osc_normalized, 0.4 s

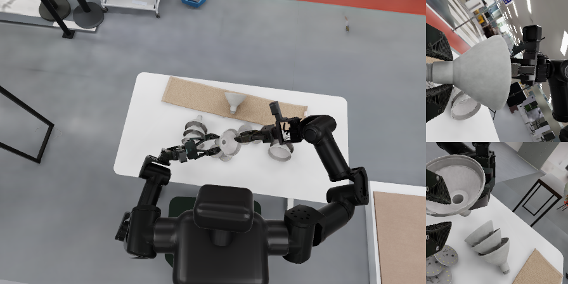R 403 -80 237, 2 88 -48, 60 -40 -69, 27. L 393 -10 208, 29 -95 -8, -86 -22 -47, 34. Camera 13 33 1354, 31 -1 -95, 2 -100 1

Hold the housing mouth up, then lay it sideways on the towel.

[0.000, -0.027, 0.017, 0.004, 0.001, -0.001, 0.36, 0.000, 0.000, -0.003, 0.000, 0.000, 0.000, 1.00]
